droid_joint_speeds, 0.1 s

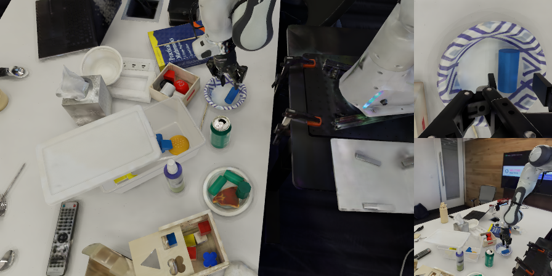R joints -33 40 13 -138 -27 162 -63, 380 -83 69, -20 9 -98, -90 38 22, 48. Camera 410 547 894, 3 -45 -89, -100 -8 0

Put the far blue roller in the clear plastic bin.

[-0.37, 0.26, 0.21, 0.23, 0.15, -0.27, -0.33, 0.50]
